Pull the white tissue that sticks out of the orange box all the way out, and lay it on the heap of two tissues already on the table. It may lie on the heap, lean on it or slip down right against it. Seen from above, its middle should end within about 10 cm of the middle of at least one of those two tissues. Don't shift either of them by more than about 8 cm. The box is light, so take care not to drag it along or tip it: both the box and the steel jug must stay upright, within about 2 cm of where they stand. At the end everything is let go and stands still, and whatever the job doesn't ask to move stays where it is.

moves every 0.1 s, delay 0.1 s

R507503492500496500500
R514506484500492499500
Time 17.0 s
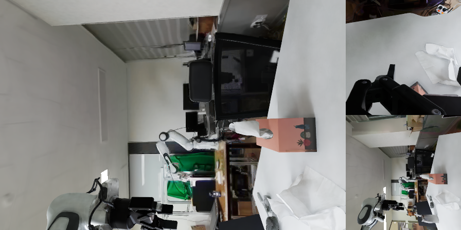C684 R645491269489599506586507551085e599398370

R528512467499485499500
R540516453499479498500
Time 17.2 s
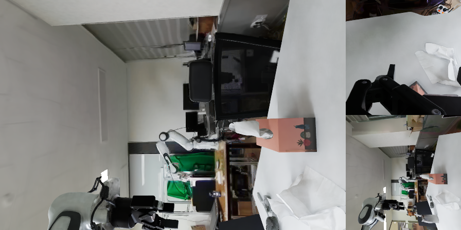C684 R646492268489599505584507554085e600397368

R550520441499474498500
R556523434500472498500
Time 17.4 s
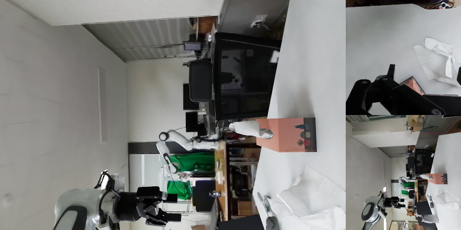C684 R651495262490599502578507562085e603397363

R559525430501470498500
R561525429501470497500
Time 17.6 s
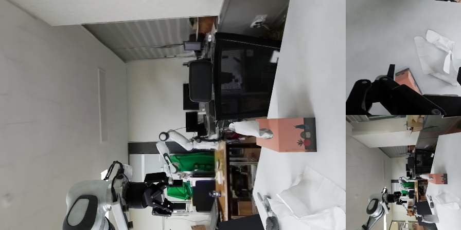C684 R659498254490599499568507573085e609397354

R561525429501470497500
R561524429500470496500
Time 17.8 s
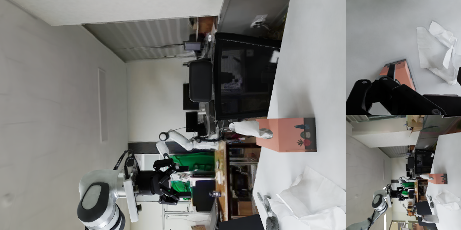C684 R667503245491600498556507583085e616399344

R561524430500470496500
R562524430500470496500
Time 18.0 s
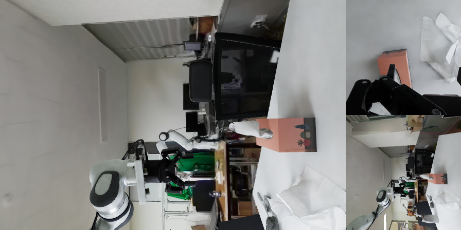C684 R675507235492600497543506590085e623402335

R562525431500470496500
R563526430499470496500
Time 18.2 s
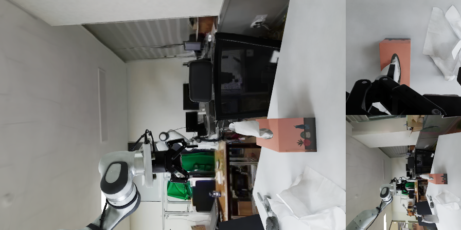C684 R683511226494600495528506596085e629407327

R562527430499470495500
R562528429500470495500
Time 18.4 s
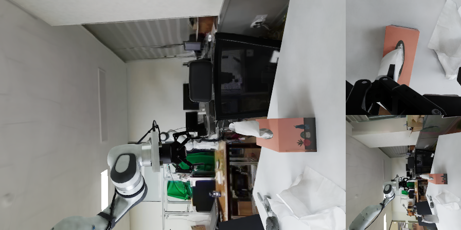C684 R691515217495600494513507599085e635413319

R558527432500471495500
R555526435501473495500
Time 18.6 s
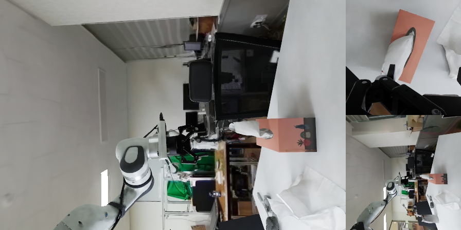C684 R699519208498600492498508600085e640421311

R546520446501478495500
R538515456501482496500
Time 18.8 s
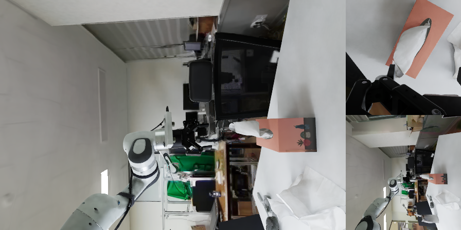C684 R706524200500600492484508598085e643431304

R526507470501489496500
R517499482501494497500
